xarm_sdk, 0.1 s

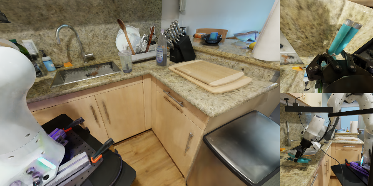R 72 605 210, 8 50 -87, -94 32 10, 56. Camera 49 -433 513, 66 52 -55, 59 -81 -6
arm.set_servo_cartesian([71.6, 604.5, 209.7, 173.2, 29.4, -112.3])
arm.set_gripper_position(536)

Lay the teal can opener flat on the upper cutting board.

arm.set_servo_cartesian([80.7, 587.3, 225.5, 174.1, 29.6, -111.3])
arm.set_gripper_position(153)
